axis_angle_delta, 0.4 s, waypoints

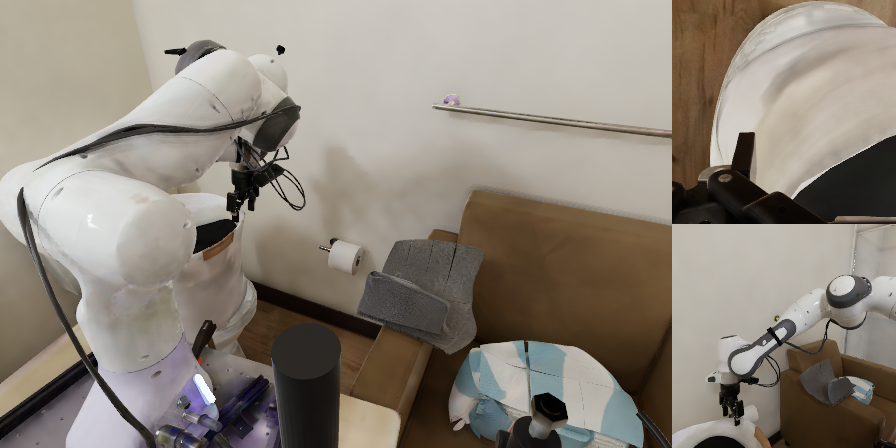R 655 251 -61, -9 8 -99, -100 2 9, 88. Camera -261 -374 571, 81 27 -53, 32 -95 0

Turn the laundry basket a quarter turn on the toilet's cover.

position: -1.1 0.2 14.0; rotation: -0.87 0.23 0.44 0.2; gripper: 8.8
